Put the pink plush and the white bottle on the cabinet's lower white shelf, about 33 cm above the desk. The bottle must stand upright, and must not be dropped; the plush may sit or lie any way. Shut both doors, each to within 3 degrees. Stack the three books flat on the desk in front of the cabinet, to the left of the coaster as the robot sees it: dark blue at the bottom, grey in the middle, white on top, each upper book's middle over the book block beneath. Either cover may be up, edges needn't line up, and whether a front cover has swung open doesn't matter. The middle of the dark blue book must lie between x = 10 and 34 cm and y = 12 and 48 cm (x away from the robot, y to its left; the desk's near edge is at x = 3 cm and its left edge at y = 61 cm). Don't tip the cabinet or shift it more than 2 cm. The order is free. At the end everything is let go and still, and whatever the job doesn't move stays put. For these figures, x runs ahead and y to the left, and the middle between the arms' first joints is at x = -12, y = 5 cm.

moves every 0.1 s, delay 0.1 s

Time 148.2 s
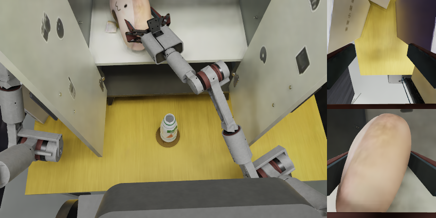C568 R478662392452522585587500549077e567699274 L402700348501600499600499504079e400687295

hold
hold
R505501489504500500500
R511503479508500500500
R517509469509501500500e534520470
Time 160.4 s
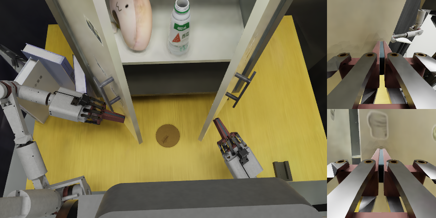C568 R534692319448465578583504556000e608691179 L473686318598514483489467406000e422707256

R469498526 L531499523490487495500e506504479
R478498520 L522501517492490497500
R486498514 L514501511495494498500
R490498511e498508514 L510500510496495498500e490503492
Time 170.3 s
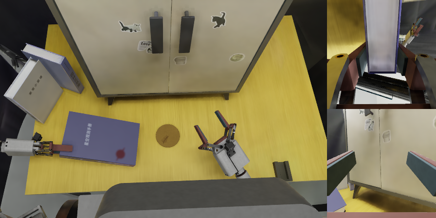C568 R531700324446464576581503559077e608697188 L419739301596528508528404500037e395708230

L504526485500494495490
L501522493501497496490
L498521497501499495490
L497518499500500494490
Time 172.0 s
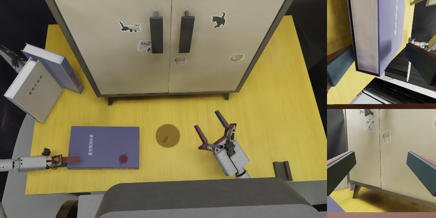C568 R531700324446464576581503559077e608697188 L418756297586549515550413501075e401709219

L467487506495498500500
L471472513491497499500
L473459519488496498495
L472451524486495498495
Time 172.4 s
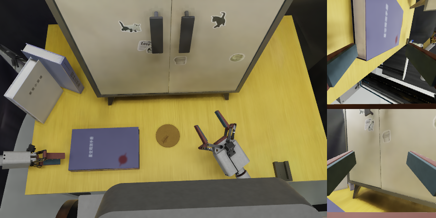C568 R531700324446464576581503559077e608697188 L405745301587548512547413514075e391707227

L474450529486494501493
L477450534486493503495e483493547
L482453540486491507500e488491550
L487455545485489512500
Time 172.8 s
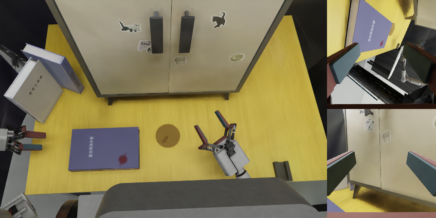C568 R531700324446464576581503559077e608697188 L395724314584554510546421540068e382703245

L493459549485489516500
L497463553486489520500
L500464554487488521500
L502465554487488522500
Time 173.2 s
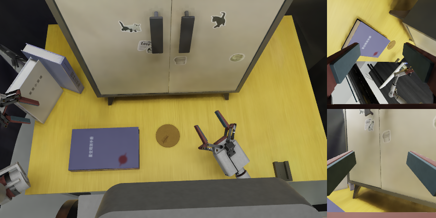C568 R531700324446464576581503559077e608697188 L392708335564576507554448566068e376694268

L503468555489488523500
L504469556491488524500e507460564
L506474554494487525500e513460558
L508476555497487525500
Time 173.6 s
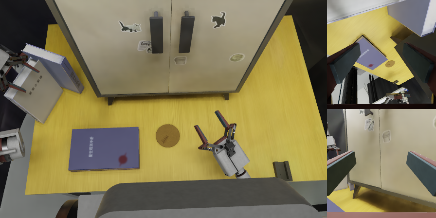C568 R531700324446464576581503559077e608697188 L391696359532595503551480584068e376679293

L508481552499488525500
L509482550502488524500
L508488537502491518500
L507494525501494513500
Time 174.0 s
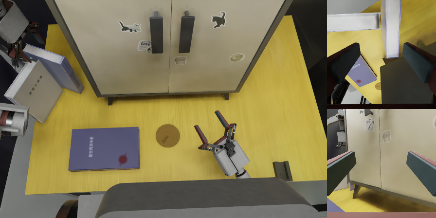C568 R531700324446464576581503559077e608697188 L395689379498600505540496592068e382666308

L503496513501497507500
L500498503
hold
hold
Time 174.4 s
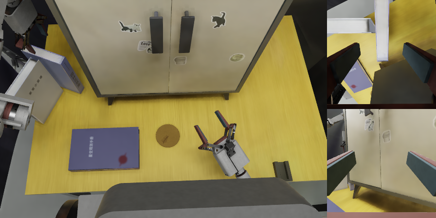C568 R531700324446464576581503559077e608697188 L395689382492600505538499593068e384663312

hold
L499513501
L499526502499499500500
L498536500
L498541501499498500500
L499537500499499500493
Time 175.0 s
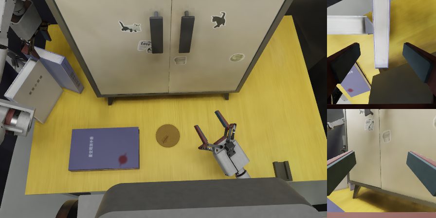C568 R531700324446464576581503559077e608697188 L394702383492600504536499593068e384667308

L499531499499500500493
L499526500500499500490
L499522499500500500494
L499512499499500500460
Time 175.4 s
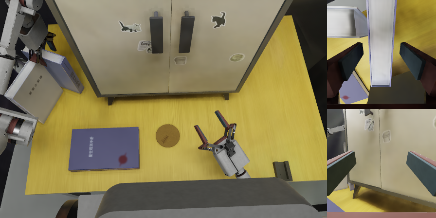C568 R531700324446464576581503559077e608697188 L394714383493600504535499594057e384672305

L500503499500500500460
L500500500500500500460
L500501499500500500466
L500500500500500500466
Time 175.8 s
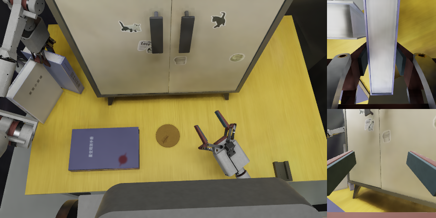C568 R531700324446464576581503559077e608697188 L394715383493600503535499594035e384673304

L500500500500500500466
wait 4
L505492502500506498490
L510484503501513496490
L515478497501520494490
L519475491500525493490
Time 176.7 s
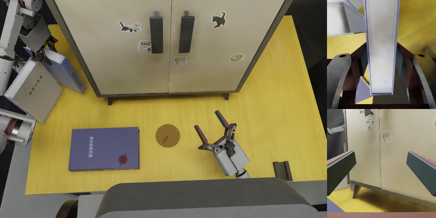C568 R531700324446464576581503559077e608697188 L399710382499600504553497585035e382672304

L520477479500526494490
L519481469499527495490
L514486461498527492490
L510488457498525490490
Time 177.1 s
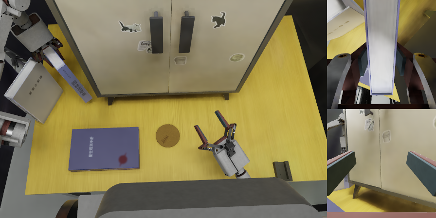C568 R531700324446464576581503559077e608697188 L407702370511599501582490556035e378673301

L499494452497521486490
L489498448495519481490e485520472
L483504448494515478490e486524465
L482507451495511476490
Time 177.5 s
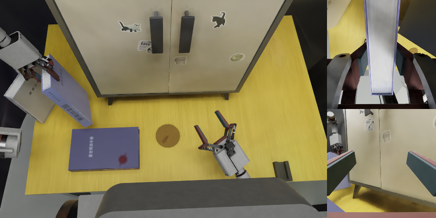C568 R531700324446464576581503559077e608697188 L406700348537592489590468530035e372680289

L489515454499507474490
L497522458502504473490
L506528464504501473490
L514532470506499473490
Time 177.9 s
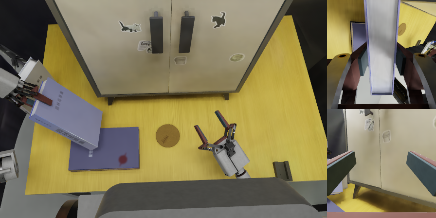C568 R531700324446464576581503559077e608697188 L404708330569572488572434520035e372693269

L517533471507497473490
L518533472507496473490
L519534472507496474490e533521458
L519534472507496474490e532516465
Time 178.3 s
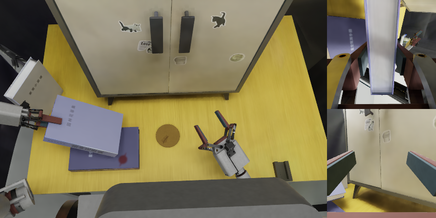C568 R531700324446464576581503559077e608697188 L413722319592540499540409510035e383704248

L516536470508495481490
L511540466507493489490
L506534473504494494490
L503527482502496497490
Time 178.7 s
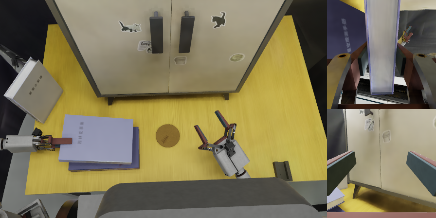C568 R531700324446464576581503559077e608697188 L418738307597520510520402502035e393708235

L500522491501498496490
L498521495500499494490
L499518499500500494490
L498515501500500495490
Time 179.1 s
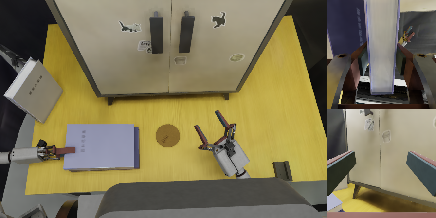C568 R531700324446464576581503559077e608697188 L418747305598513513513401501035e393708233

L499507501500500497490
hold
hold
hold
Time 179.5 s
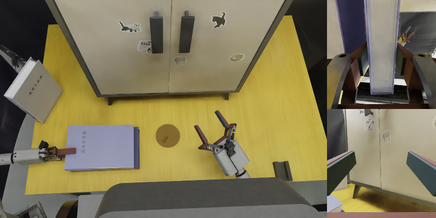C568 R531700324446464576581503559077e608697188 L418749305599511513510401501035e392708234

hold
L504495500501500503523
L507491501501500506523
L506495500500500511531
L505499500500500515515
L504502499500500521515
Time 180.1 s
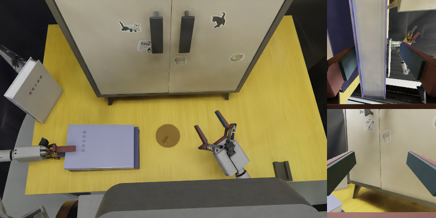C568 R531700324446464576581503559077e608697188 L420746306596526513526404501065e396709230

L503505499500499526509
L488502500501500517507
L473500499500500507500
L468493504500501506500
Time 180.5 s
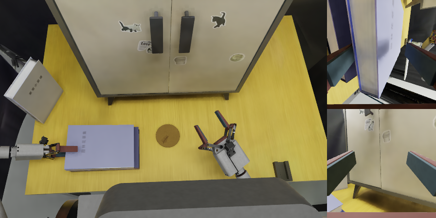C568 R531700324446464576581503559077e608697188 L416748305586550513550413502074e396708226

L470486508500504506500
L475469519500508511496
L480455527501511516500
L481449532503511519492e474488554
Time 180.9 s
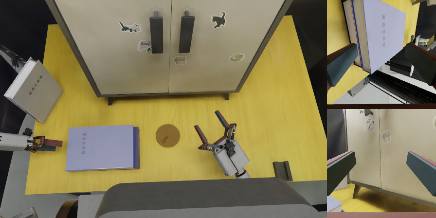C568 R531700324446464576581503559077e608697188 L405735311578562503563422496072e384705237

L482448535504511519494e477483560
L483447538506510520500
L483448539506508521500
L481451541507508521500
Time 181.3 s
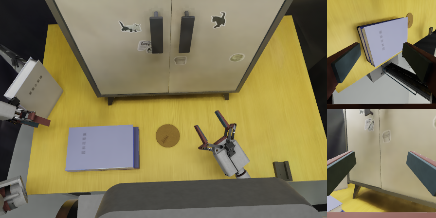C568 R531700324446464576581503559077e608697188 L396713325555583496582445483067e372696261

L480455543509508522500
L477461548509507522500
L474466551509507522500e485460546
L473473549508506520500e488463537
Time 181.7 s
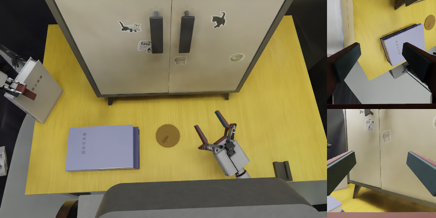C568 R531700324446464576581503559077e608697188 L385696345524597502592478469067e362680281

L474478547508505517500
L481485534505504513500
L487491522503502509500
L493495511502501504500
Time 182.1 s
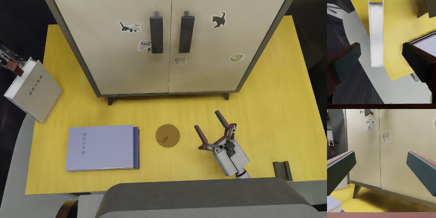C568 R531700324446464576581503559077e608697188 L376690359504600509593499462067e358669290

L498499502
hold
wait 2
L500513500
L500525500
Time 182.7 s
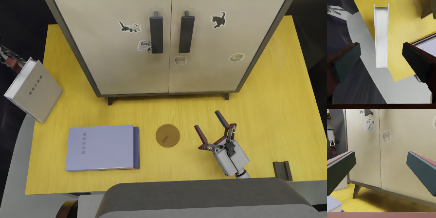C568 R531700324446464576581503559077e608697188 L376691361504599510592500462067e357669290

L500535499499499500500
L500540500
L501535499499499500494
L501529499500499500494
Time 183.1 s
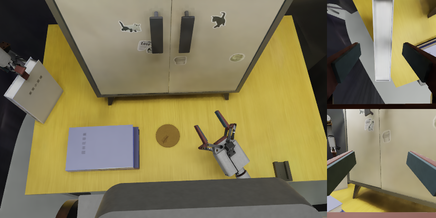C568 R531700324446464576581503559077e608697188 L376706361503600509593500463065e358675284

L500525500500500500491
L500522499499500500494
L500512499499500500460
L500503499500500500460
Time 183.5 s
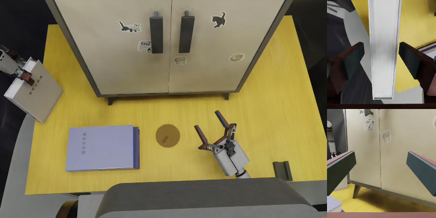C568 R531700324446464576581503559077e608697188 L376714361503600508593500463046e358678281

L500500500500500500460
L499500500500500500466
L499500500500500500466
L500500500500500501466
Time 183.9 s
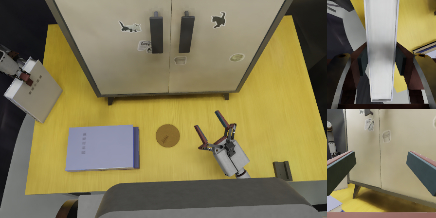C568 R531700324446464576581503559077e608697188 L376714361504600508593500463035e358678281

hold
hold
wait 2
L501491492497498493490
L502481484494497487490
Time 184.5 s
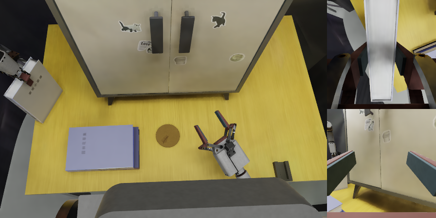C568 R531700324446464576581503559077e608697188 L377714358508600505593495464035e358678281

L504471477491497480490
L506464471489495475490
L510469469490495474490
L513476469491495473490
